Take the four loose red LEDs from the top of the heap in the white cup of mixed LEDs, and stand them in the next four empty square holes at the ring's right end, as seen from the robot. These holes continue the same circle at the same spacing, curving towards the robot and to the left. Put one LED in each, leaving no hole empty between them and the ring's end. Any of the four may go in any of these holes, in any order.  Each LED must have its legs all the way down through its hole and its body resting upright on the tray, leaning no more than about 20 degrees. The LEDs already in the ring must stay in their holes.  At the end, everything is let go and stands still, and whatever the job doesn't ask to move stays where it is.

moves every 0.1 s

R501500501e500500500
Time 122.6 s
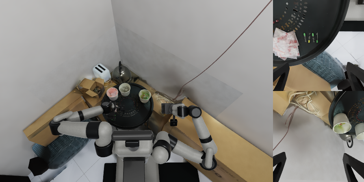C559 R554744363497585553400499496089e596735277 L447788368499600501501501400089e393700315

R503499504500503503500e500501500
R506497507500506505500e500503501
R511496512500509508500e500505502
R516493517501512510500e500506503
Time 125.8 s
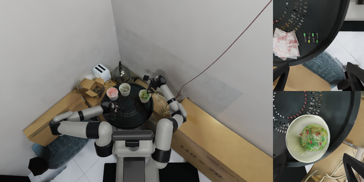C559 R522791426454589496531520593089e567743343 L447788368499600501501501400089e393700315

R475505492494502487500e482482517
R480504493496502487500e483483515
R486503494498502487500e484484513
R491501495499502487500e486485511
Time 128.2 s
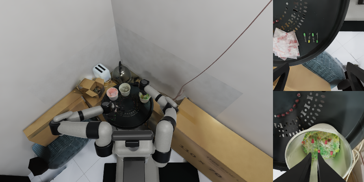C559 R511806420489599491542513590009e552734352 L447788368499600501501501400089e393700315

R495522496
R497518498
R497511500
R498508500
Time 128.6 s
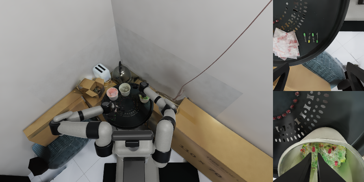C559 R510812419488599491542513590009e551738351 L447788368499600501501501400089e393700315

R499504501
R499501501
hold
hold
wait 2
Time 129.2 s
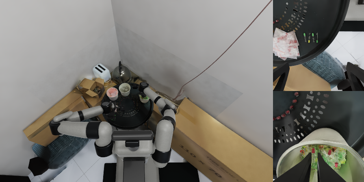C559 R510812419488599491542513590009e550738351 L447788368499600501501501400089e393700315

hold
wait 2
R498504498
R497507495
R497510495
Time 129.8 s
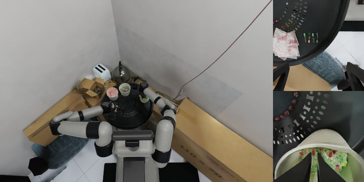C559 R510814419488599491542513590009e550739351 L447788368499600501501501400089e393700315

R499510497
R499507499
R500504500
R500502500500501500495
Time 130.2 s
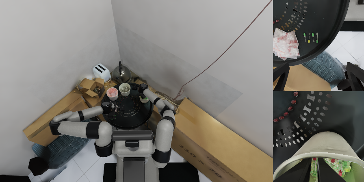C559 R509816418488599491542513590007e550741351 L447788368499600501501501400089e393700315

R500501500500501500495
R501501499500501500495
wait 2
R501501498
R500501499499500500509
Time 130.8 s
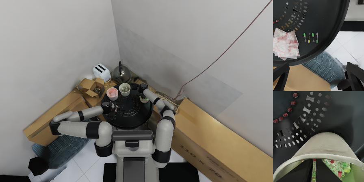C559 R509816419488599492542513590004e549741351 L447788368499600501501501400089e393700315

hold
hold
hold
R502493500
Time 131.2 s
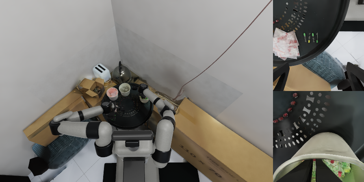C559 R509816418487599491542513590004e550740351 L447788368499600501501501400089e393700315

R502486501
R503475502
R503466505
R503462506
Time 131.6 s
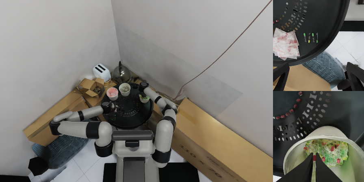C559 R510808418488599490542514589004e553737351 L447788368499600501501501400089e393700315

R504463505
R498465501504500505500
R493464499507501510500
R488466496512502517500
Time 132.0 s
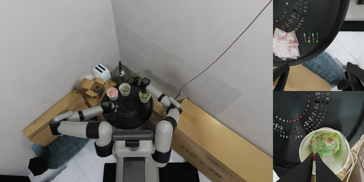C559 R508792420477597499541510591004e559735349 L447788368499600501501501400089e393700315

R487473490514503522500
R483482483514503525500
R480486480513503525500
R474491479514503526500
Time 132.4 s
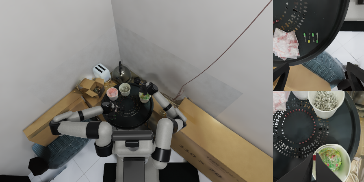C559 R501781416447582522543504590004e567754334 L447788368499600501501501400089e393700315

R471494480515502527500
R471505479515502528500e480556439
R472512479515502528500e475548435
R477529481514503527500
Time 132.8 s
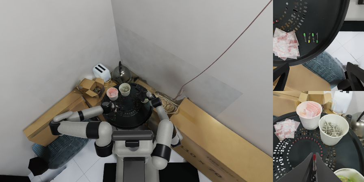C559 R491783409422549539544498590004e560774311 L447788368499600501501501400089e393700315

R479541482514503526500
R484567484509503521500
R489584486506503515500
R497557490503502508500
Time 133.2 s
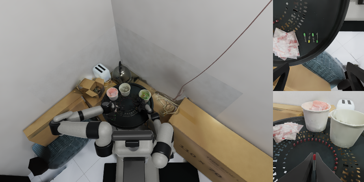C559 R485811402414523546547500588004e549783294 L447788368499600501501501400089e393700315

R502522494501501503500
R503498501503500501500
R503498503
R501501500
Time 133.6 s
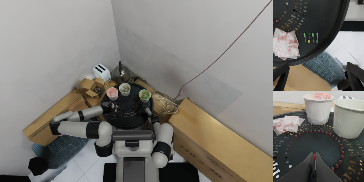C559 R486815401414522547548499588004e548783292 L447788368499600501501501400089e393700315

R502501500
R502500501
R502500501
hold
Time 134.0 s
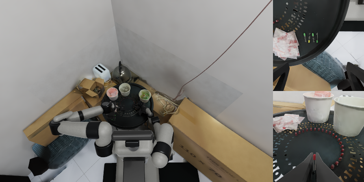C559 R487816401414522547548499588004e548783292 L447788368499600501501501400089e393700315

R501497502
R500497501
R500496502
R500496502
R500496502
R500497501
R500497501
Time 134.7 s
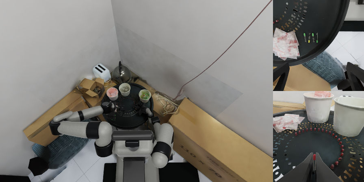C559 R487816401414521547548499588004e548783292 L447788368499600501501501400089e393700315

R500498501
hold
R498500500
R496499500
R496500499
R498502499
R498502499
R498501499
R498502499
R498501500
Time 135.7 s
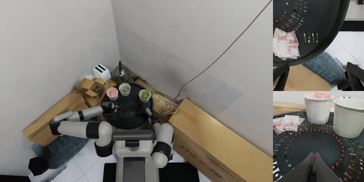C559 R486816401414521547548499588004e547783292 L447788368499600501501501400089e393700315

hold
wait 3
R500502499
R501503499
R503503499
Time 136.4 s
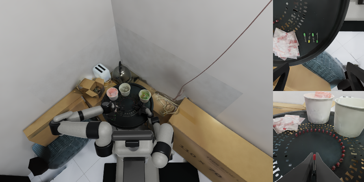C559 R486816401414520547548499588004e547783292 L447788368499600501501501400089e393700315

R504503498
R504505498
R504506498
R504506498
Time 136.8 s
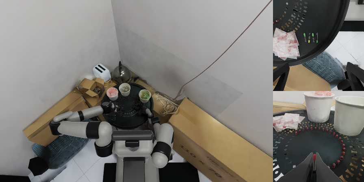C559 R486817400414520547548499588004e547783292 L447788368499600501501501400089e393700315

R504505497
R503505497
R503504498
R502502499
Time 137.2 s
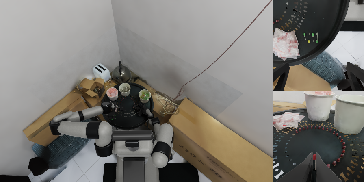C559 R487818400414520547548499588004e547783292 L447788368499600501501501400089e393700315

R502501499
R502501499
R502501499
R502501499
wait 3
R501502501498500497500
R501502502497500495500
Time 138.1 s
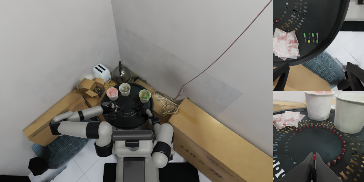C559 R487819400414521547548499588004e547783292 L447788368499600501501501400089e393700315

R500505502496500493500
R500507501496500492500
R501508500496501492500
R501506501496500492500
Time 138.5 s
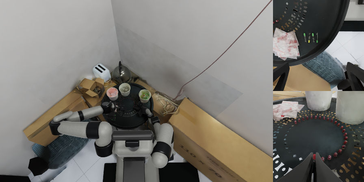C559 R488822399417533545548500588005e549783292 L447788368499600501501501400089e393700315

R500504501497500495500
R499502501
R499501501500500499514
R499501501500500499505
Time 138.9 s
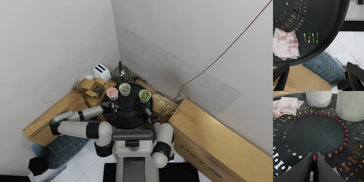C559 R488823399418536545548500588011e550783292 L447788368499600501501501400089e393700315

hold
R499499501
R499499501
R498499501
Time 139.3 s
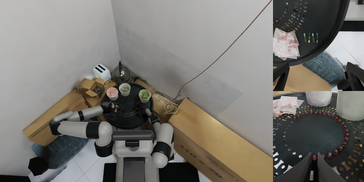C559 R488823399418537545548500588009e550783292 L447788368499600501501501400089e393700315

R498499501
R499499501
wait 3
R501497500
R502494499
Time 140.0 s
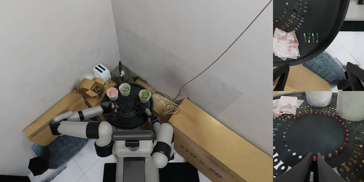C559 R488823399419537545548500588009e550782292 L447788368499600501501501400089e393700315

R503486498
R504481497
R508474498497500495500
R512470497493501491500
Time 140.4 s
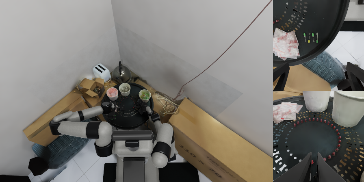C559 R491814399421543545549500587009e554781293 L447788368499600501501501400089e393700315

R515465503491501483500
R517465509488501476500
R523463521487501473500
R526465528487501473500
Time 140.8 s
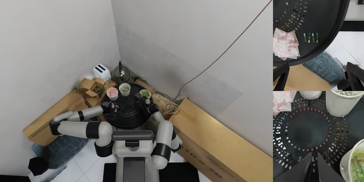C559 R497802402441573534551501586009e562773309 L447788368499600501501501400089e393700315

R529473534487501473500
R530478536487501472500
R529482538488502472500
R525483539488502474500
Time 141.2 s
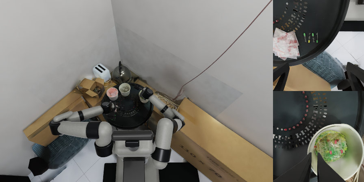C559 R508798413472594519553499585009e566752337 L447788368499600501501501400089e393700315

R517488534491502480500
R513491529494501486500
R504501516497500494500
R499512505
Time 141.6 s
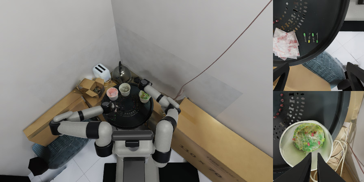C559 R515795425494599510555495584009e556734351 L447788368499600501501501400089e393700315

R496513500
R497512499
R498505500
R499502500
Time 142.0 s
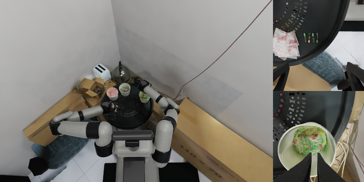C559 R514799424494599510554495584009e555736351 L447788368499600501501501400089e393700315

R499501500
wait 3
R499502499
R499502499
hold
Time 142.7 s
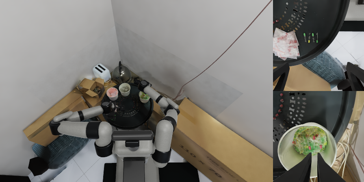C559 R514799424493599509554496584009e555736350 L447788368499600501501501400089e393700315

hold
hold
R499505499
R499511498500498500500
R499520498
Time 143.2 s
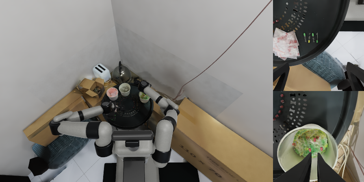C559 R513802424493599510552496585009e555738350 L447788368499600501501501400089e393700315

R499525498
R498525499
R497523500
R498517501
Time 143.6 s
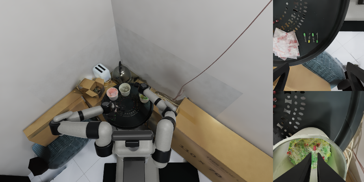C559 R513811424493599509552496585009e552742349 L447788368499600501501501400089e393700315

R499512500
R499505500
hold
hold
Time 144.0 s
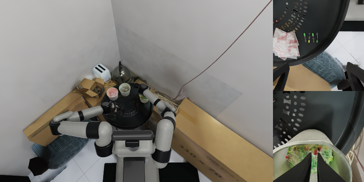C559 R512813424493599509552496585009e551744349 L447788368499600501501501400089e393700315

hold
R500503501
R500506501
R499508500
R499509499
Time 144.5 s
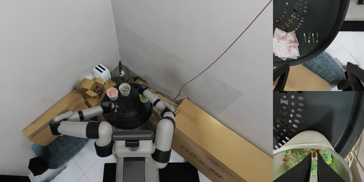C559 R512815425493599509552496585009e550745349 L447788368499600501501501400089e393700315

R499506500
R499504500
R500502500500500500495
R500501499499499500495
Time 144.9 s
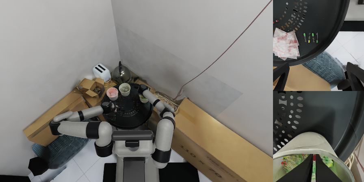C559 R512816425493599509552496585004e549745349 L447788368499600501501501400089e393700315

hold
hold
hold
R500501499500500500509
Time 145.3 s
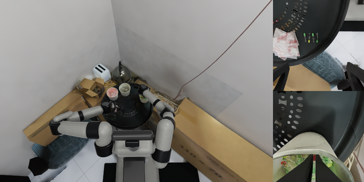C559 R512816425493599509552496585004e549745349 L447788368499600501501501400089e393700315

hold
hold
hold
R500493499
R501486498
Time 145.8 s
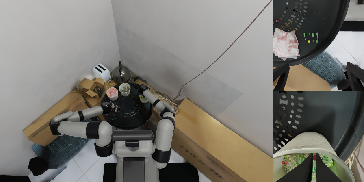C559 R512816425493599509552496585004e550745349 L447788368499600501501501400089e393700315

R502476497
R503468499
R503463501
R503464500
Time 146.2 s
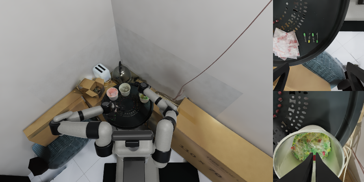C559 R513804423493599509552496585004e555741349 L447788368499600501501501400089e393700315

R496471494503501505500
R489475490507502509500
R482483485512503516500
R481494478514504521500
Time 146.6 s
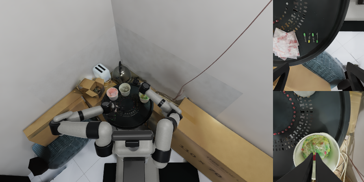C559 R507791421477594525555491583004e560747342 L447788368499600501501501400089e393700315

R476504473515505523500
R471509471515504524500
R468514473515504525500
R471517477516504525500
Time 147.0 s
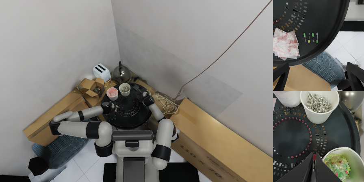C559 R496792412450573547561492579004e557772318 L447788368499600501501501400089e393700315

R476522480516505525500
R477527480516505525500
R479529481515505525500
R483530484515505525500
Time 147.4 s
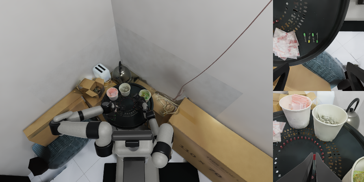C559 R487801407433538564567494574004e544784291 L447788368499600501501501400089e393700315

R490530487511505519500
R492525489508504514500
R496516492504502508500
R502510495502502503500
